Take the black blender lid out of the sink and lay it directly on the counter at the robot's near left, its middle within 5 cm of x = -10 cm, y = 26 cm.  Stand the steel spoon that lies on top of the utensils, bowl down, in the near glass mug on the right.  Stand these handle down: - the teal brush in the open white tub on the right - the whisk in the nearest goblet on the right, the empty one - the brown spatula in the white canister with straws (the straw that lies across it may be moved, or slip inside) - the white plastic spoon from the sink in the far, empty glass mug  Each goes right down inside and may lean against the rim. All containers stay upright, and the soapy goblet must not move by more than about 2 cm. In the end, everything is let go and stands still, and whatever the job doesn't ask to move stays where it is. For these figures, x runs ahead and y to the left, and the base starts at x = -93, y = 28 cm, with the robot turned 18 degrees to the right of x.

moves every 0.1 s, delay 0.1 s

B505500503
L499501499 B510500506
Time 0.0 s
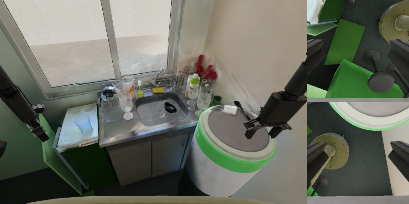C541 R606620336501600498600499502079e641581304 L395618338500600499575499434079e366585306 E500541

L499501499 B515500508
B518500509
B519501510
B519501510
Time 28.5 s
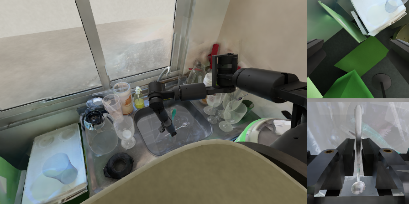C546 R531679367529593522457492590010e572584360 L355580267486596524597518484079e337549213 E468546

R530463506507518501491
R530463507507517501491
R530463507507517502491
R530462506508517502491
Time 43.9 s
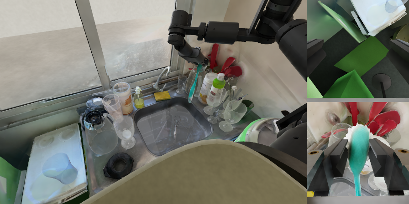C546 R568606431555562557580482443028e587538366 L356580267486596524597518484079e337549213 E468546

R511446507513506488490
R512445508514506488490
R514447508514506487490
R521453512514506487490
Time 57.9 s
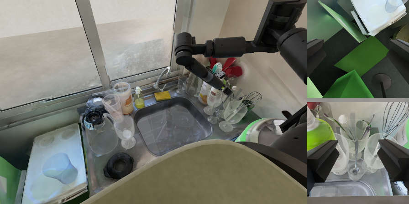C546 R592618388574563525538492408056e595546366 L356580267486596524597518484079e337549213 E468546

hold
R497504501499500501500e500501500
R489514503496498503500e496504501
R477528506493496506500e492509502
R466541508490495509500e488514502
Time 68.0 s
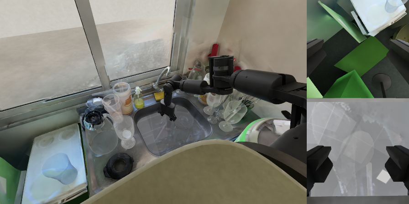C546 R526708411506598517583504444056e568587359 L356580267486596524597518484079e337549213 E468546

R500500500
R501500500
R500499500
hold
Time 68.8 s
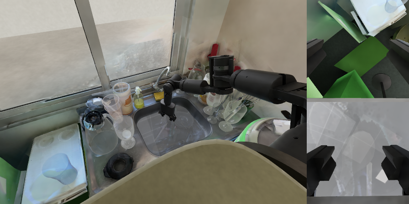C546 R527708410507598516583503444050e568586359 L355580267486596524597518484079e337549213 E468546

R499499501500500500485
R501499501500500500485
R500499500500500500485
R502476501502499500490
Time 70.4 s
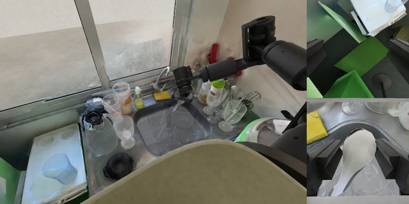C546 R547661415516577562597498478045e592557367 L355580267486596524597518484079e337549213 E468546

R509468512514491491490
R505471515514490490490
R502473516514490490490
R498475517515491491490
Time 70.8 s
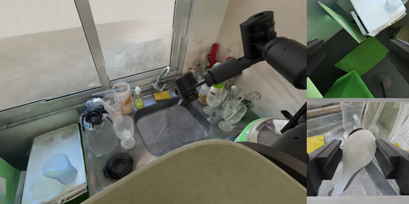C546 R551648420515560579599488490046e592554367 L355580267486596524597518484079e337549213 E468546

R495477518515491491490
R492479519515491491490
R491479520515491491490
R492480520515491490490
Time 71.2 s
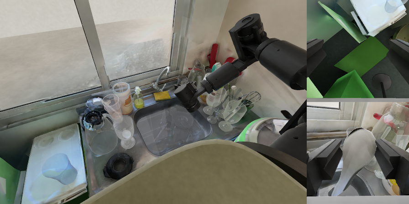C546 R549636429509536593597474500046e586555368 L355580267486596524597518484079e337549213 E468546

R492480520515492490490
R492480520515493491490
R492479519515494490490
R491479519516494490490
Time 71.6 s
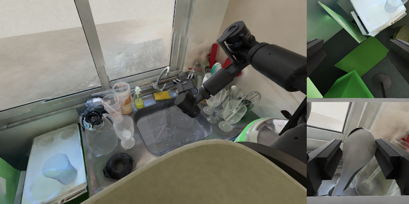C546 R546627438502514599592460503046e580558368 L356580267486596524597518484079e337549213 E468546

R491480519516494490490
R495490511509497494490
R498498503
hold
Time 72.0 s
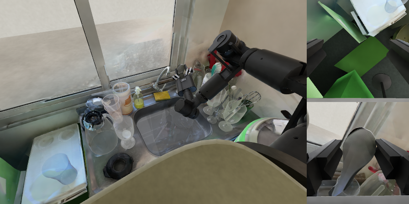C546 R543621444497496600587450501046e577562367 L356580267486596524597518484079e337549213 E468546

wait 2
R503497504500502499490
R506494508501505499490
R507493510501506499490
R507493510500506499490
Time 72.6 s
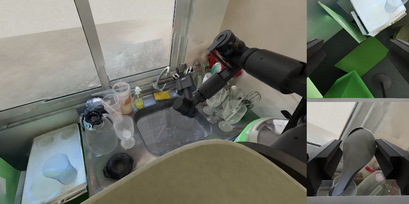C546 R545620446501496600586449497046e576561367 L356580267486596524597518484079e337549213 E468546

R506494509500504500490
R506494509501504500490
R508494510501505499490
R508494510500506499490
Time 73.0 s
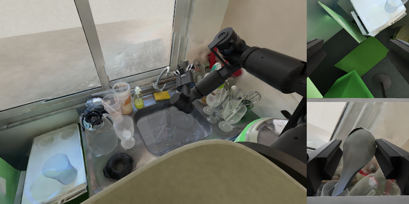C546 R547617449508495600585448491046e575561367 L355580267486596524597518484079e337549213 E468546

R507493510500506499490
R505494508500505499490
R505502507500504499490
R505509507501503500490
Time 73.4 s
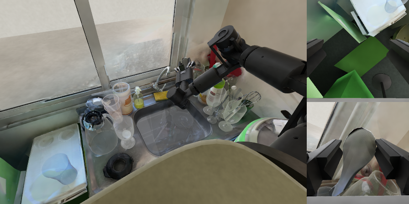C546 R551614454516494599583447483046e574560367 L355580267486596524597518484079e337549213 E468546

R504512507500503500490
R502508505
R501509502
R500513500
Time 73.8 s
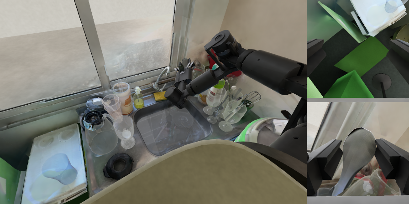C546 R552618456520494598582447480046e572564367 L355580267486596524597518484079e337549213 E468546

R500515500
R500515500
R500515501
R499515501
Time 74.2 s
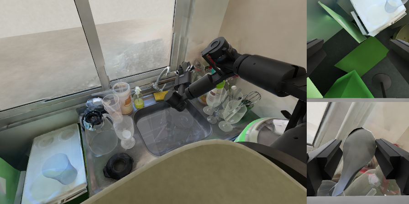C546 R552624456520494598582447480046e571568366 L355580267486596524597518484079e337549213 E468546

R499513500
R500513500
R500514500
R500514500
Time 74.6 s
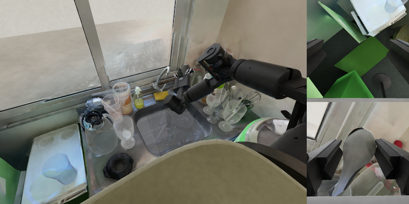C546 R552629457520494598582447480046e569573364 L355580267486596524597518484079e337549213 E468546

R500515500
R499515500
R499515500
R500512500
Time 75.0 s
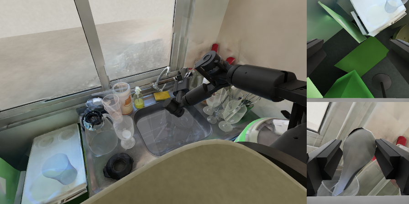C546 R552635457520494598582447480046e567578362 L355580267486596524597518484079e337549213 E468546

R500507500500500500515
R500502500500501500515
R500500500500500500513
hold
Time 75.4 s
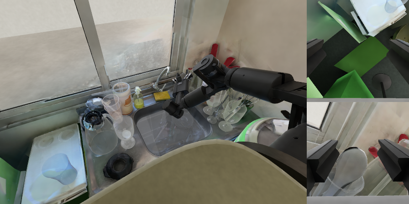C546 R551637457520494598582447480057e566581361 L355580267486596524597518484079e337549213 E468546

hold
hold
hold
R496489484
R493477467
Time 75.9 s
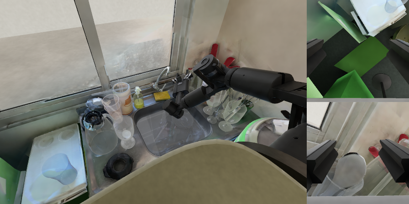C546 R551637456520495598582447480059e567579362 L355580267486596524597518484079e337549213 E468546

R494471470495502496477
R496471478490503492477
R497472482488502491484
R497470484488502491500
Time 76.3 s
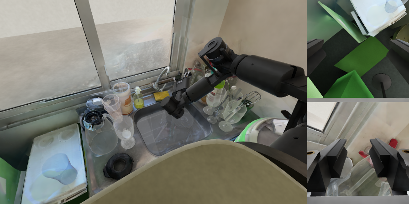C546 R548626444522503598577438485032e568566365 L355580267486596524597518484079e337549213 E468546

R497470484487501491500
R497471484487501491500
R498471484487501491500
R497471484487500492500
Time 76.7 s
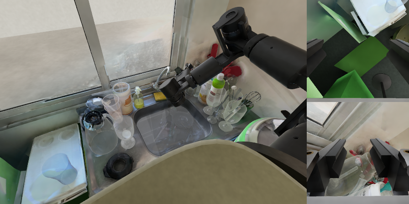C546 R547614437525518595566425497034e571547367 L355580267486596524597518484079e337549213 E468546

R497471484487500492500
R497471484487499492500
R498483491492499496500
R499494498
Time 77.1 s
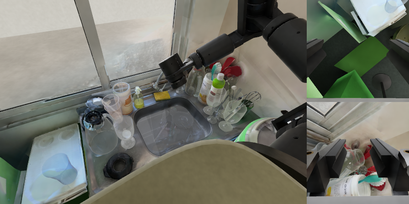C546 R547603430528532591557418511034e575532364 L355580267486596524597518484079e337549213 E468546

hold
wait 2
R500503499e498502500
R498510497497500498500e497506501
R494519495494498495500e497511502
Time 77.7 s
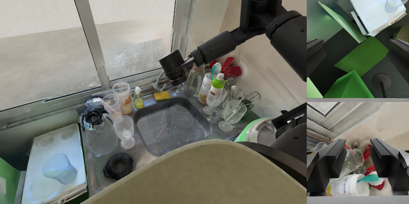C546 R546603430528533590556418513034e576531364 L355580267486596524597518484079e337549213 E468546

R491528491491497493500e496515503
R490537487487497492500e495519504
R488545484485496491500e495523504
R487551480483494490500e494527504
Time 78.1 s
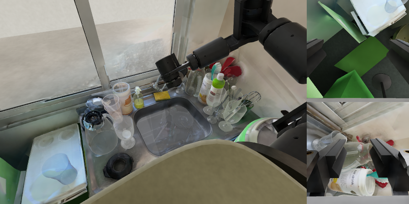C546 R543616426528544585545416528034e574538366 L355580267486596524597518484079e337549213 E468546

R486556475481493490500e494530503
R486559471479493490500e494533502
R487562466478491489500e494536501
R487563462477490490500e495537499
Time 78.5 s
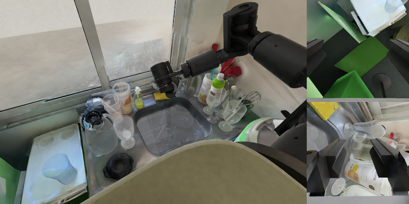C546 R537639415528562573527422557034e571550367 L355580267486596524597518484079e337549213 E468546

R488562459477490490500e495538497
R489559457477489491500e496537495
R490557454477489493500e498537494
R491555452477489495500e500537492
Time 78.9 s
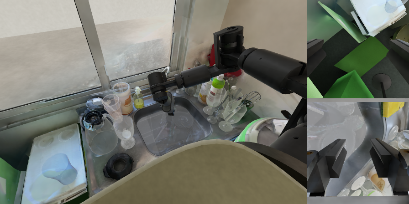C546 R532662400528578555507441580034e569564366 L355580267486596524597518484079e337549213 E468546

R492551451478489496500e500535491
R494545454480490496500e500532490
R495542455480491497500e500531489
R496536457482491499500e502527490
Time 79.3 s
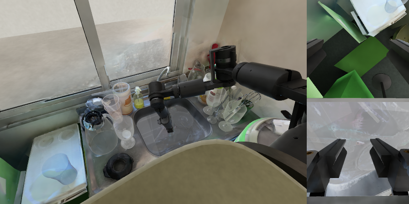C546 R528685378527592530486473595034e569580362 L355580267486596524597518484079e337549213 E468546

R497531462485492500500e503523490
R497525468487494500500e502520491
R498519474490496500500e501516492
R499514480493497500500e501512494
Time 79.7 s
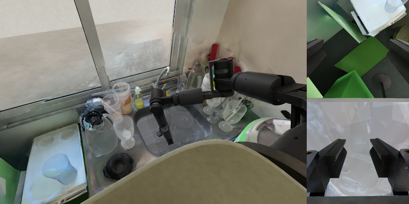C546 R526697363525596512475494597034e570589358 L355580267486596524597518484079e337549213 E468546

R499508489496498500500e501507497
R500503496e501502499
hold
hold
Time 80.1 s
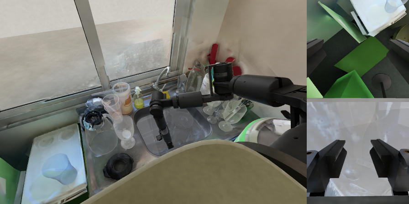C546 R526700359525596508473499596034e570592356 L355580267486596524597518484079e337549213 E468546

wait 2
R499501500
R499502500
R500503500
R500503500499499501500
R500503500
R500503500
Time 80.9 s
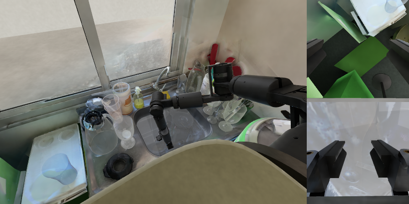C546 R526701359524597507472500596034e570593356 L355580267486596524597518484079e337549213 E468546

R500502499
R500502500
R500503500
R500503500
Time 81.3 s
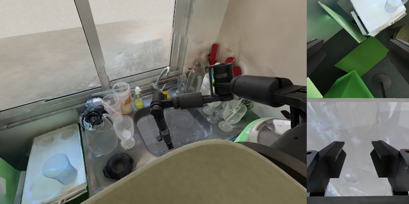C546 R526702359524597507472500596034e570593356 L355580267486596524597518484079e337549213 E468546

R500503500
R500502500
R500502500
R500503500
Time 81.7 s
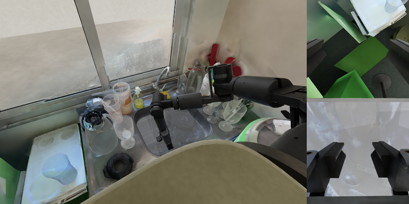C546 R526703359524597507472500596034e570593356 L355580267486596524597518484079e337549213 E468546

R500503500
R500503500
hold
R500502500
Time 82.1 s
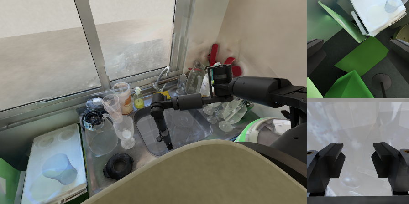C546 R526704359524597507472500596034e570594356 L355580267486596524597518484079e337549213 E468546

R500502500
R500503500
R500503500
hold
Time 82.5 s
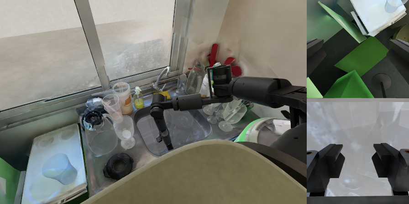C546 R526705359524597507472500596034e570594355 L355580267486596524597518484079e337549213 E468546

R500502500
R499502500
R500503499
R500503499
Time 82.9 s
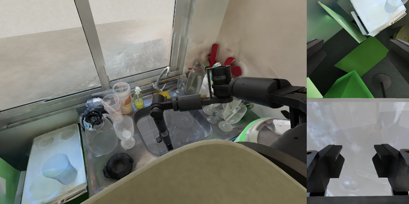C546 R526706359524597507472500596034e570595355 L355580267486596524597518484079e337549213 E468546

hold
hold
hold
hold
